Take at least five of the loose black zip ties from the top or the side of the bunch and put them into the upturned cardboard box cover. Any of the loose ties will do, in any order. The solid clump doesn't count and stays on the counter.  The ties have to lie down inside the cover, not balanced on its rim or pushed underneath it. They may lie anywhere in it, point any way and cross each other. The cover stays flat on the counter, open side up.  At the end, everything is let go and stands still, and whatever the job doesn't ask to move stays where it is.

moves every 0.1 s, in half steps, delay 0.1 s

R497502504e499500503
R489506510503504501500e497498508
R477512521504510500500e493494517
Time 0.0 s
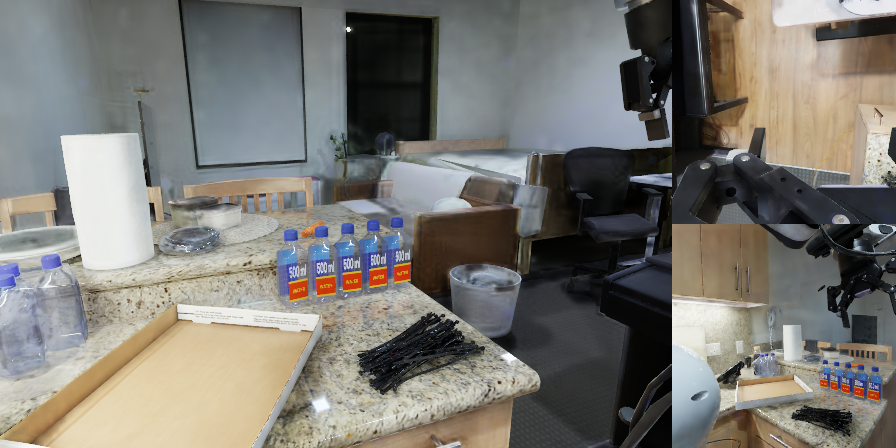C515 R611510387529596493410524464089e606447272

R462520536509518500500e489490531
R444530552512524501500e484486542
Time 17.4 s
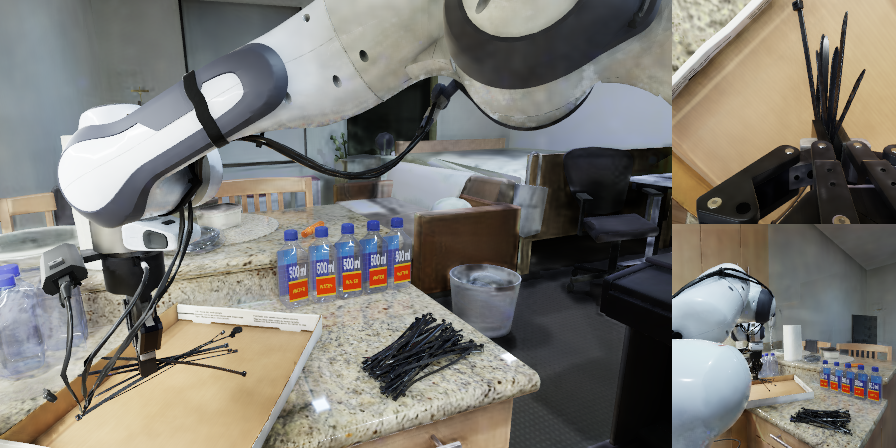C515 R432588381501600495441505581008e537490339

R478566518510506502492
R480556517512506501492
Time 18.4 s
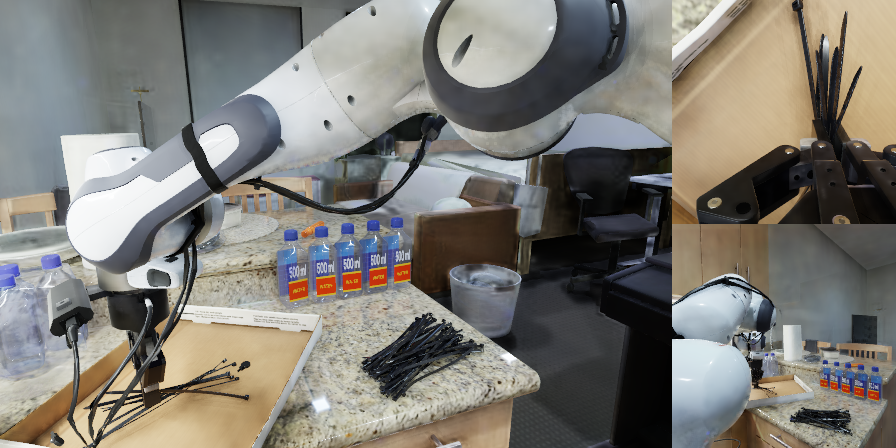C515 R431599381501600495442505581008e535495340

R482526514512504501492
R482522514510504502492
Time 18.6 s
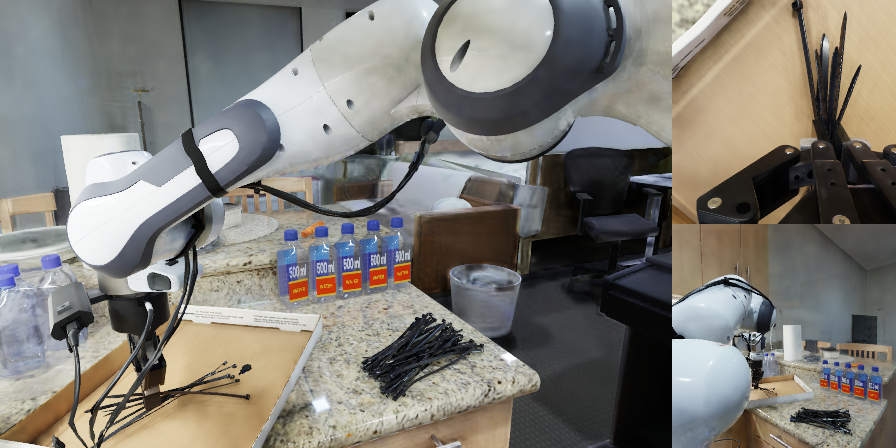C515 R431599381501600495442505581008e535496340

R484522513510506502492
R485522515510506502492
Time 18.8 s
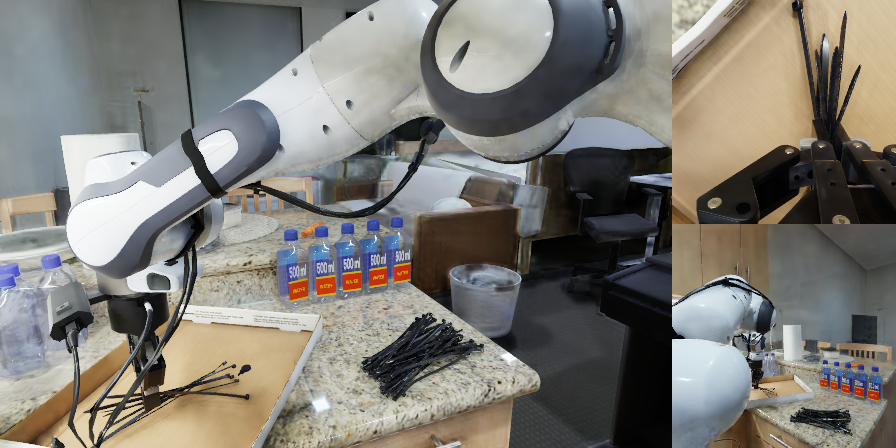C515 R431600382501600496442504581008e534496340

R488522511510504502492
R490518507507502501492
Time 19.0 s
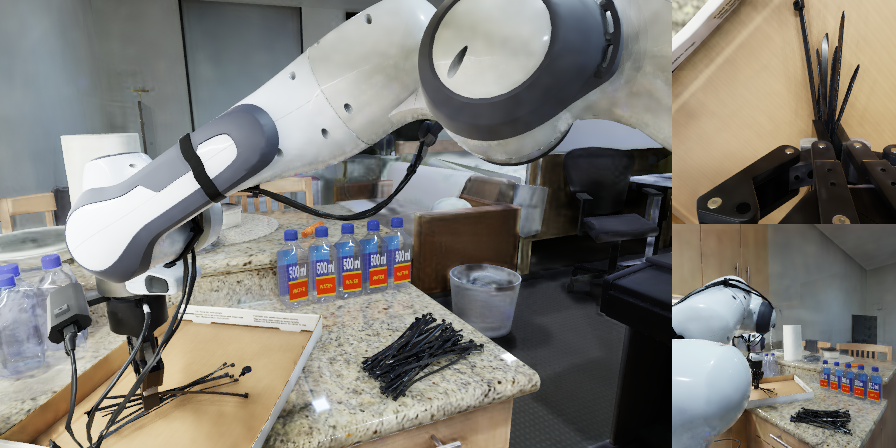C515 R430600383500600498443502582008e534497339

R496518505
R499516503
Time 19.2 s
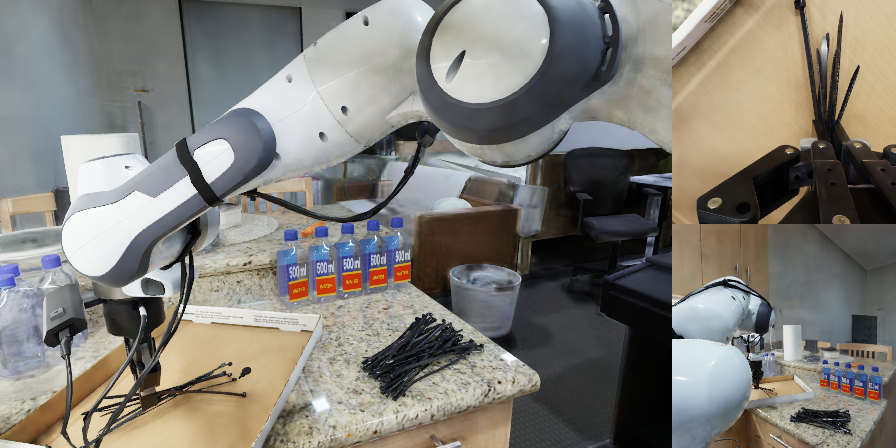C515 R429600383500600500443500582008e533497339

R501516502
R503516501
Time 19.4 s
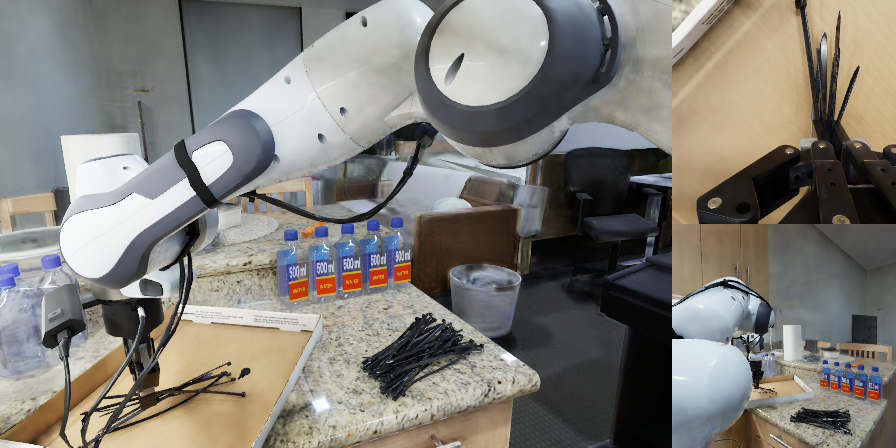C515 R429600383500600500443500582008e533497339

R503514501
R503514501
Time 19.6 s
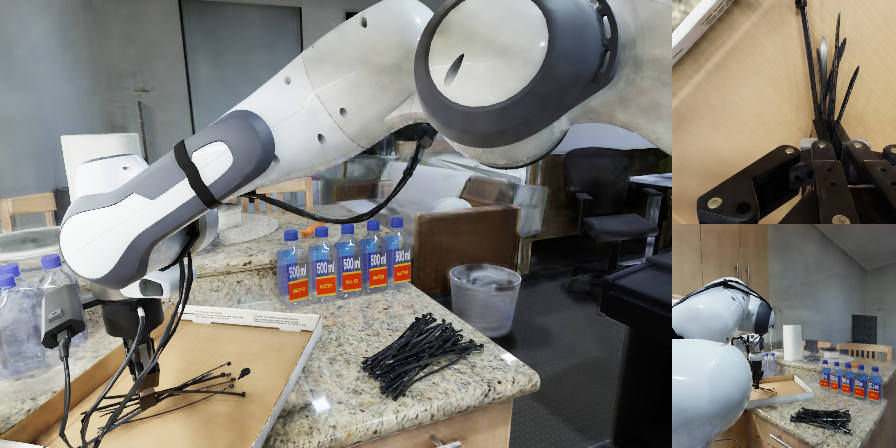C515 R429600383500600500443500582007e533497339

R503514501
R503514501
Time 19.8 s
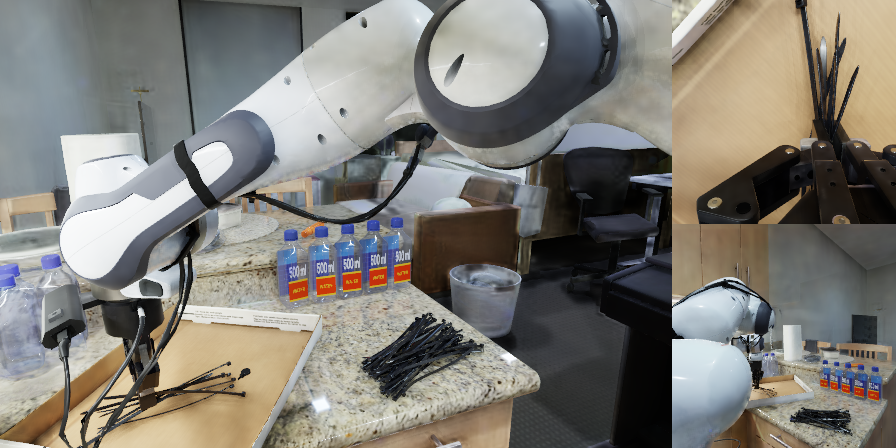C515 R429601383500600500443500582007e533497339

R503514501
R503514501
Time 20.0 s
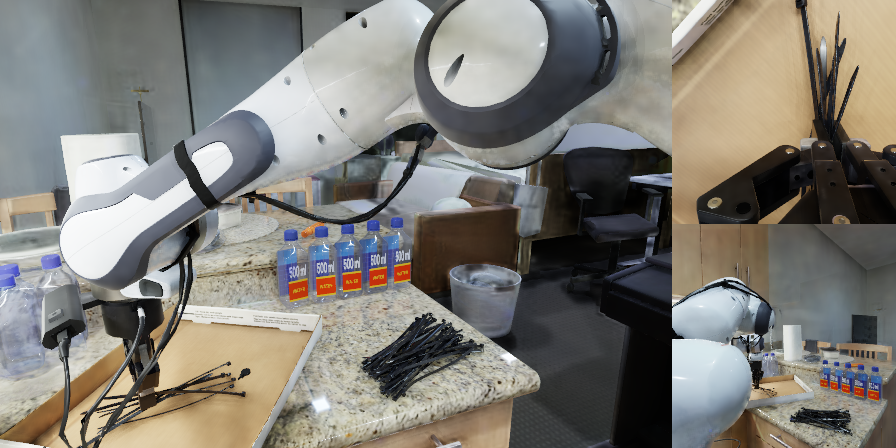C515 R428601383500600500443500582007e533497339

R503514501
R503514501
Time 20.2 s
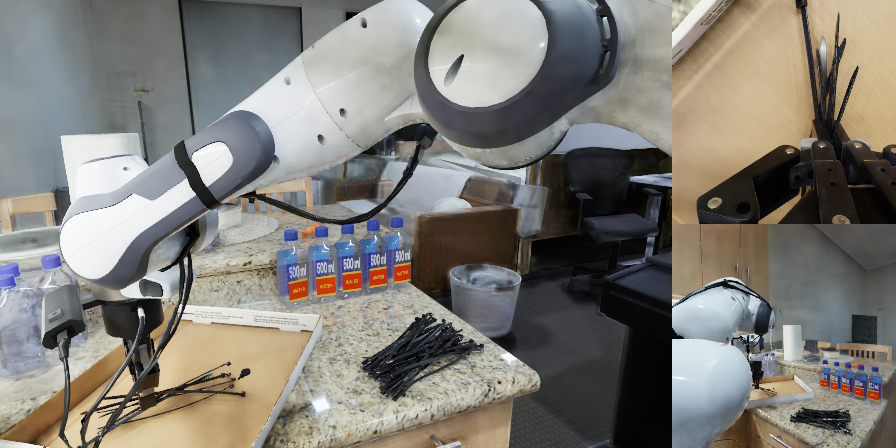C515 R428601383500600500443500582007e533497339

R503514501500500500518
R503516501500500500518
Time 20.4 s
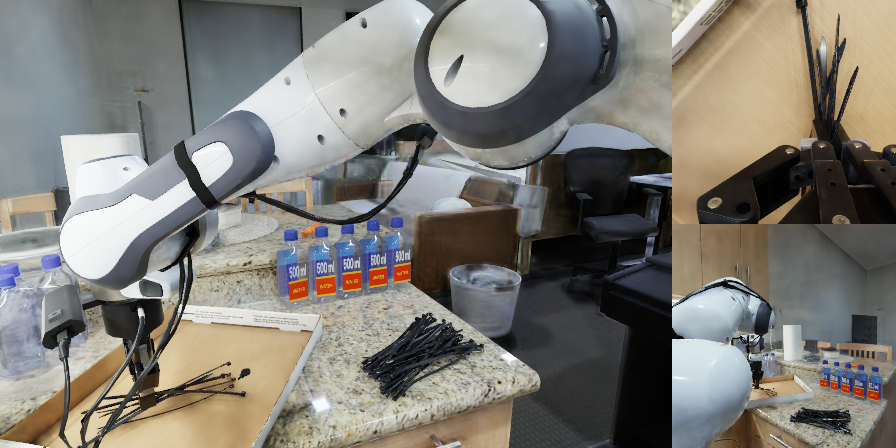C515 R428601383500600500443500582012e533498339

R503514501500500500537
R504502498500500500529
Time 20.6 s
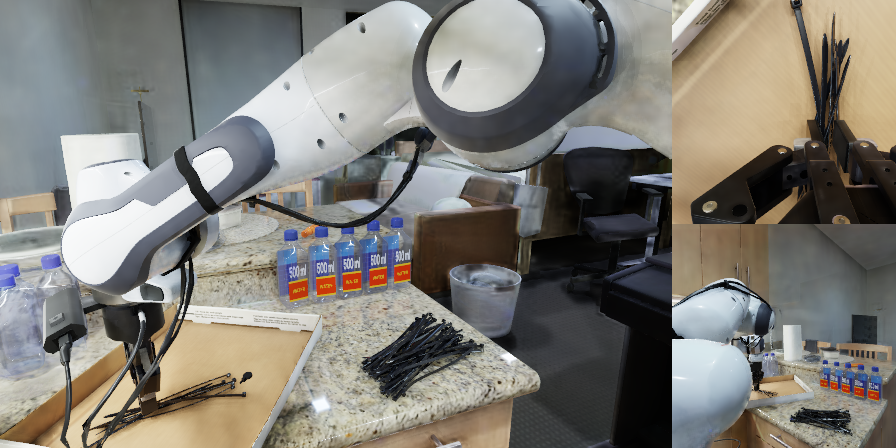C515 R429604383500600500443500582024e533499339

R502472499500500500536
R502448499500500500527
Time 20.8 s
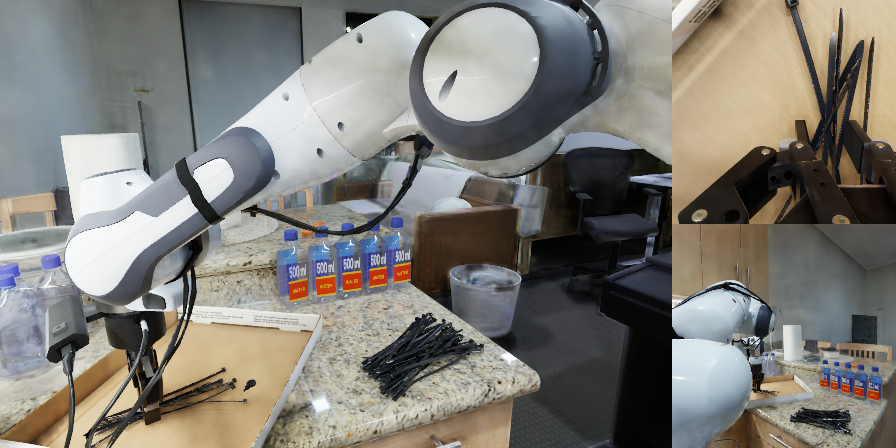C515 R429605383500600500443500582041e533499339

R504418498500500500518
R508392494499500498510
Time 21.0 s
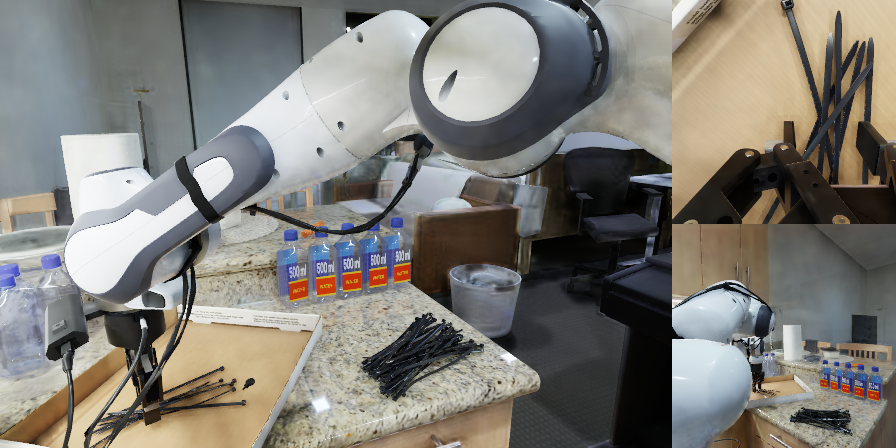C515 R427602384499600501443498582059e533498339

R521366484
R534352473
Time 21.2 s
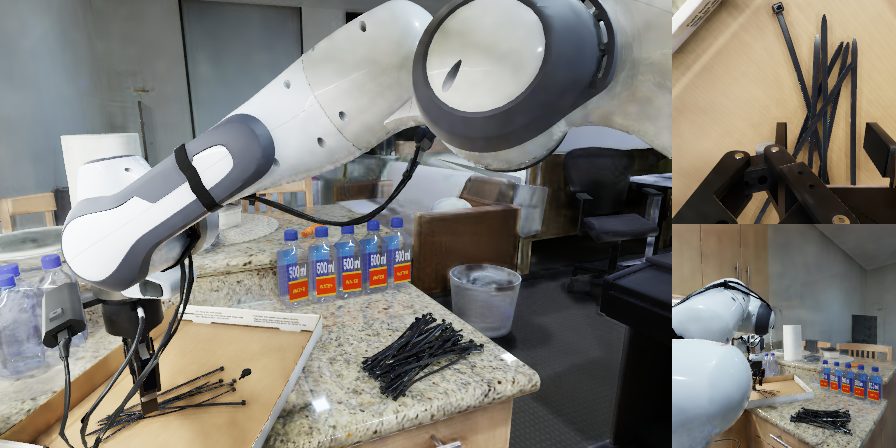C515 R427595385498600503443497582060e534495338

R547348464495500496500
R558354456493500495500
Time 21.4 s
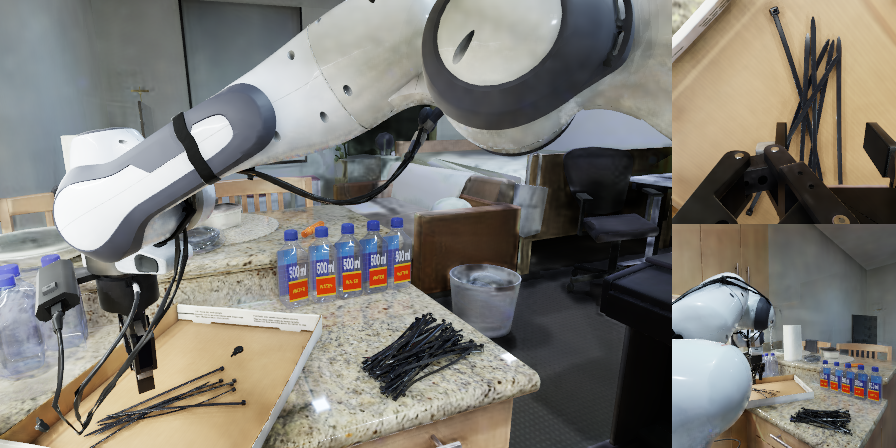C515 R427587385498600503443496582060e535491337

R565372452491500496500
R566390454491500496500
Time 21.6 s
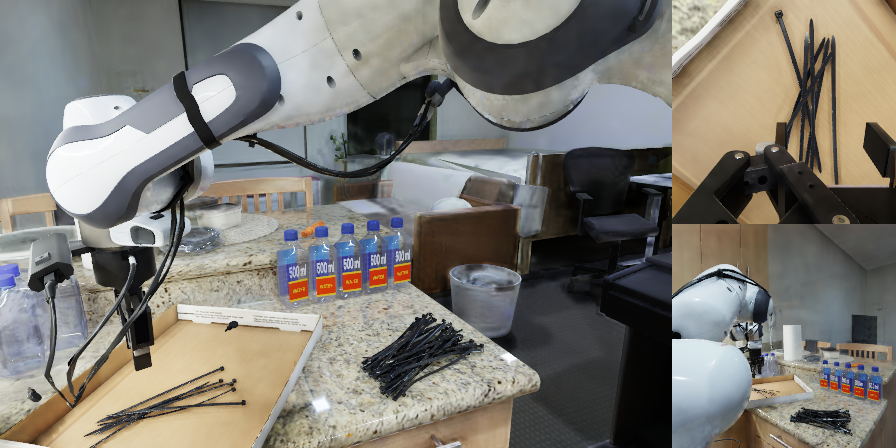C515 R429577383498600503443496582060e538484336

R558424461493500495500
R552450466493500495500
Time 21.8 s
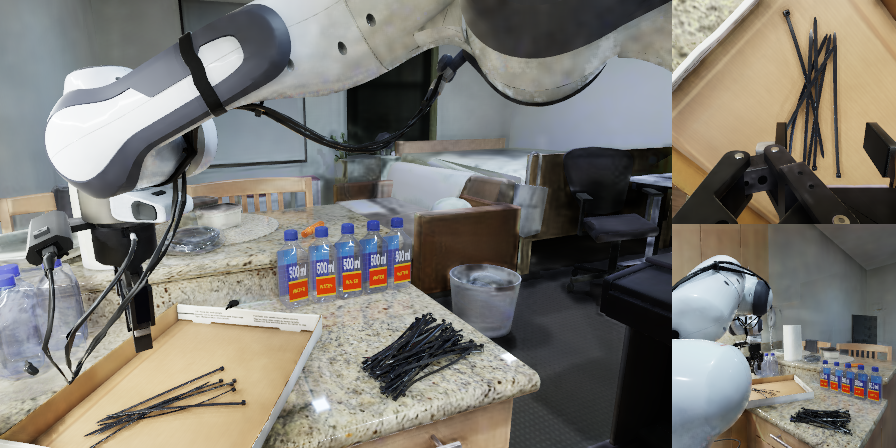C515 R430572382498600503444496582060e540482335

R542470469493500495500
R537480472491500496500
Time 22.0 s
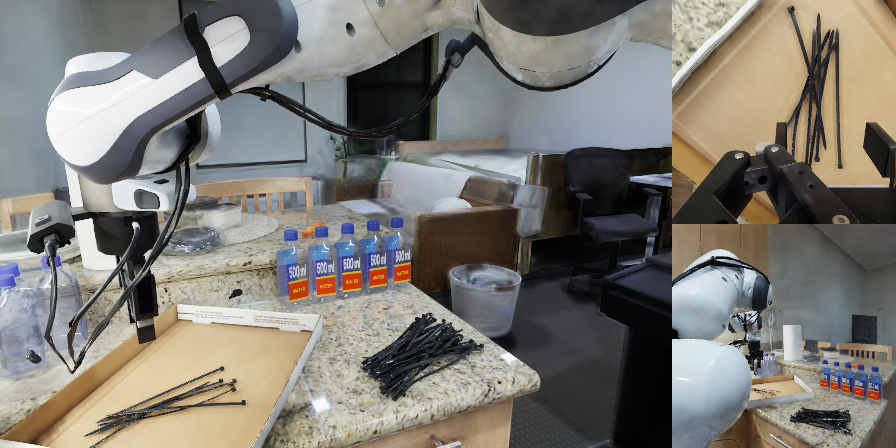C515 R432571381498600503443496582060e541480335

R532480474491500496500
R530476475492500497500
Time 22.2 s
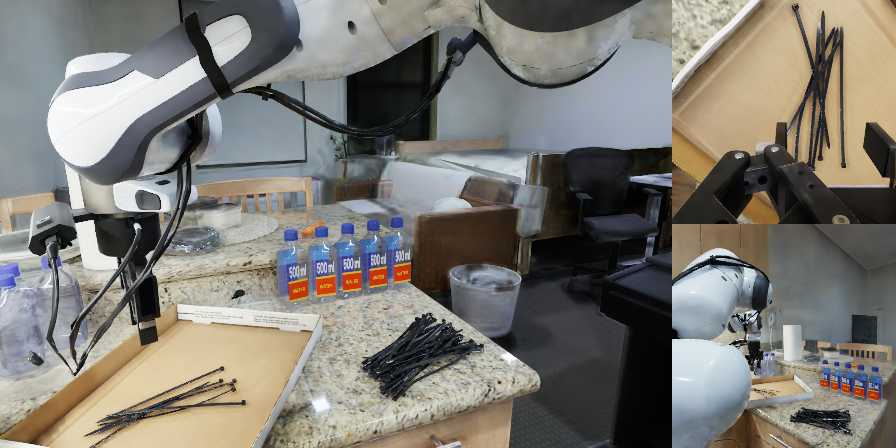C515 R432572381499600502444497583060e541479335

R527476479494500497500
R521480484
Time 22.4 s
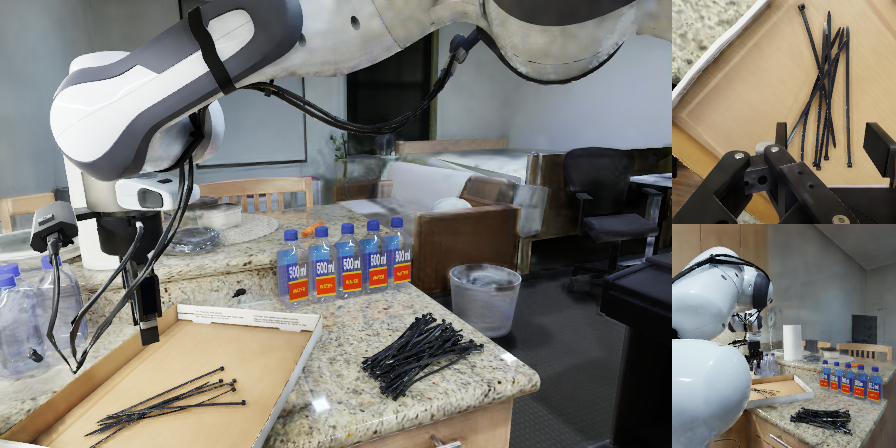C515 R434569379499600500444499583060e543477334

R513488491
R504498495
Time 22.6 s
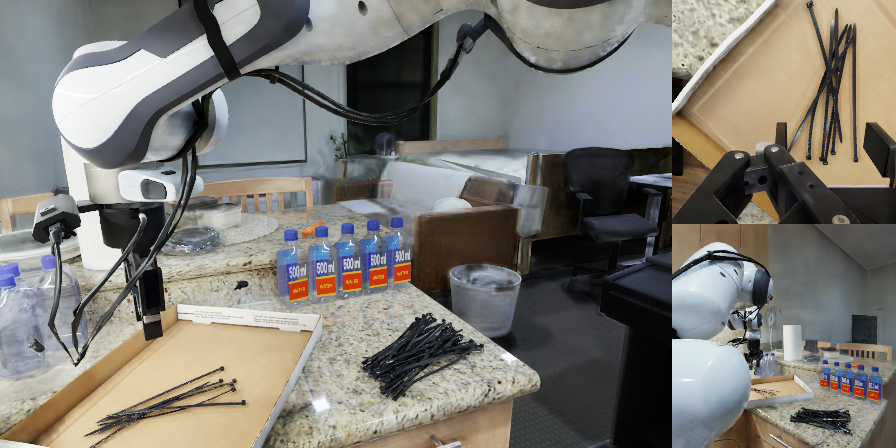C515 R436568378500600500444500583060e544476334

R500506500
R496508502
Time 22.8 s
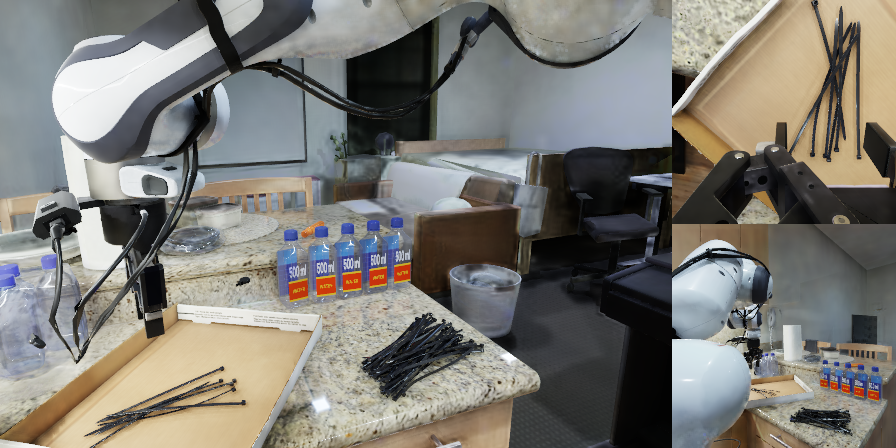C515 R436568378500600500444500583060e544475334

R496506505
R492504506
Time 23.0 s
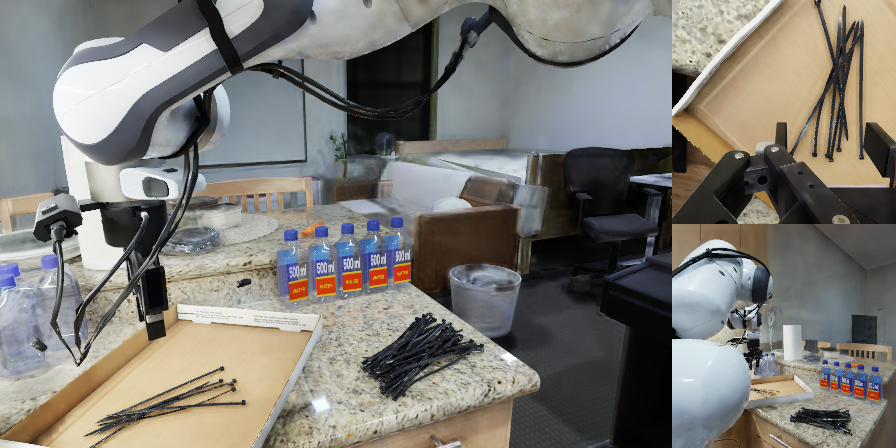C515 R437568378501600500444501583060e544475334

R492502506
R491502505
R491502505
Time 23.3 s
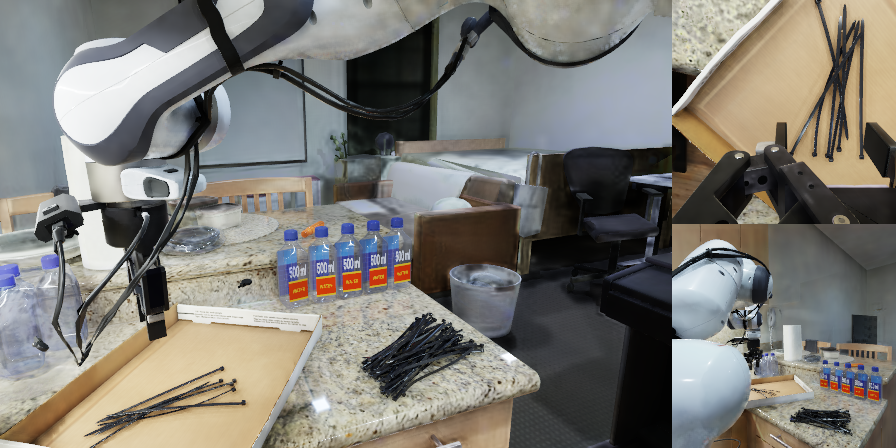C515 R437568378501600500444501583060e544475334

R491502505
R491502505
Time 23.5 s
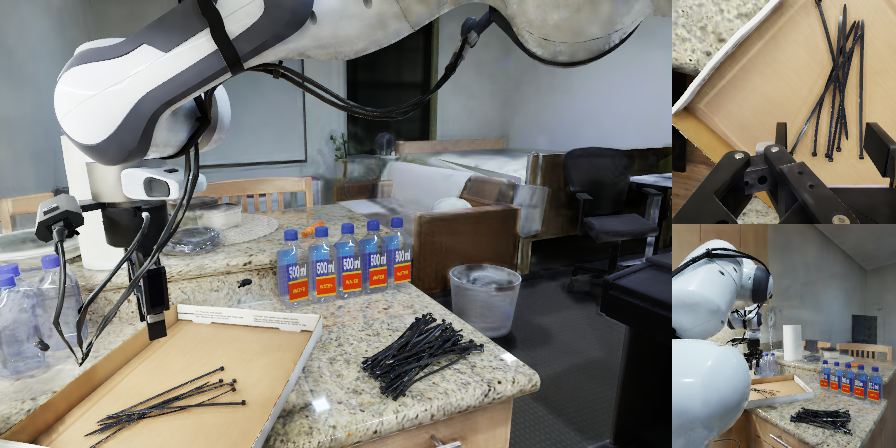C515 R437568378501600500444501583060e544475334

R491502505
R493502504
R494502501
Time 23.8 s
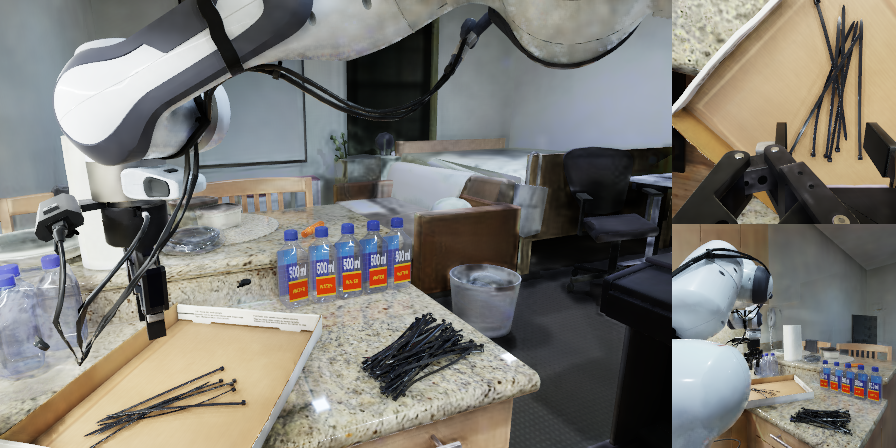C515 R436568378500600500444501583060e544476334

R496502500
hold
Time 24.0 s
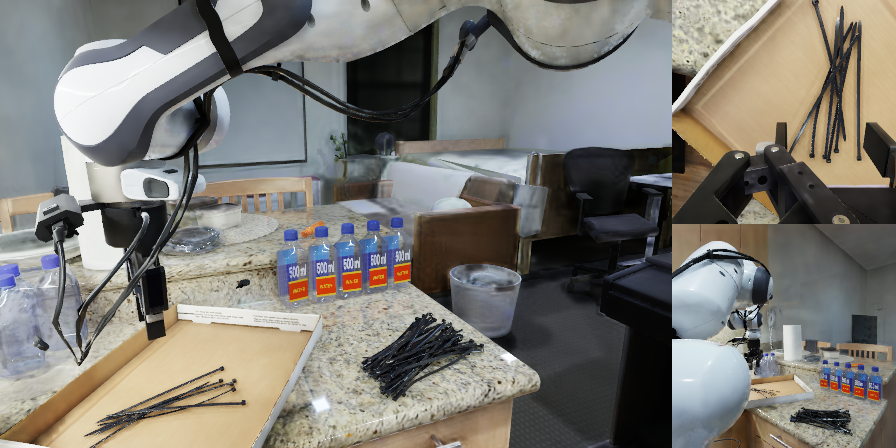C515 R436569379500600499444501583060e544476334

hold
hold
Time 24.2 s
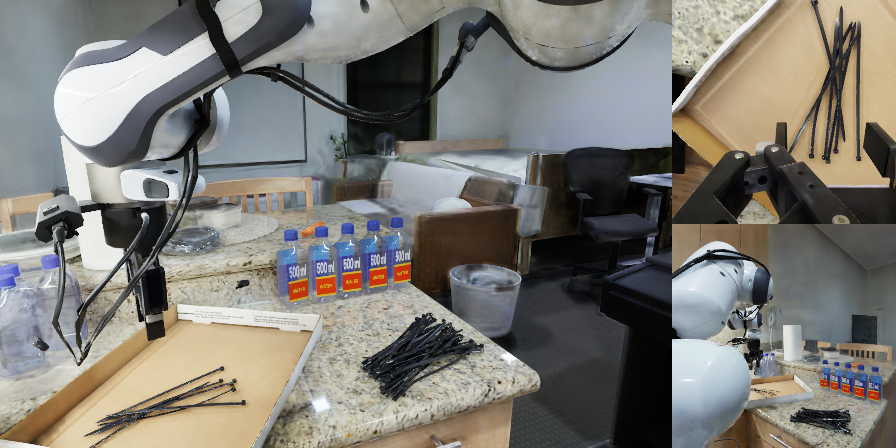C515 R436569378500600499444501583060e544476334

hold
hold
hold
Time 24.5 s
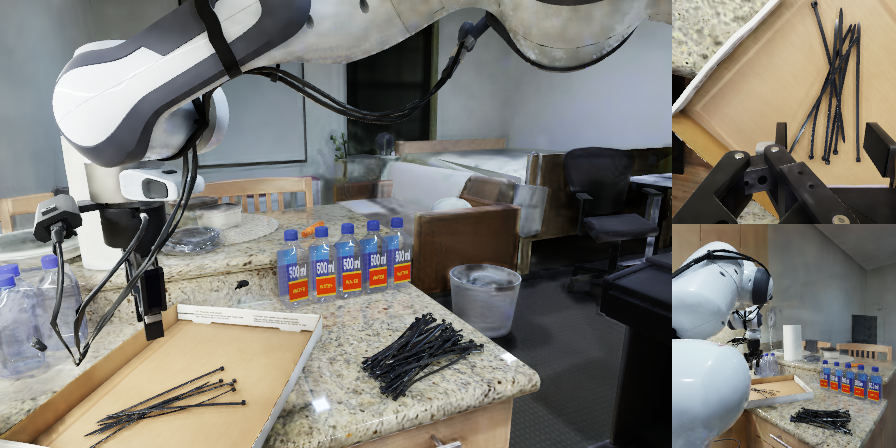C515 R436569378500600499444501583060e544476334

done
